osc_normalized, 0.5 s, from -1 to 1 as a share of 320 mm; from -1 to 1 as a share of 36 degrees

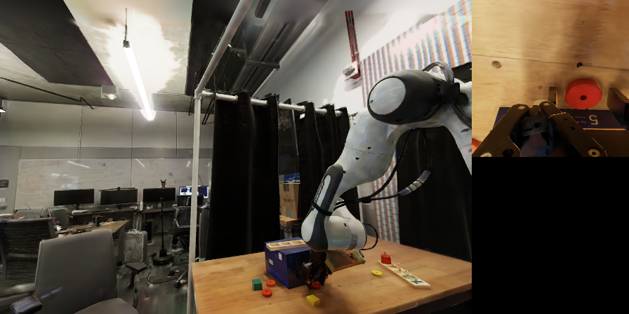R 535 -60 12, 34 -1 -94, 3 100 0, 53. Camera -63 498 392, 91 -40 14, -39 -92 -4

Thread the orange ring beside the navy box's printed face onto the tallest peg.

[0.001, -0.002, 0.000, 0.000, 0.000, 0.000, -0.16]
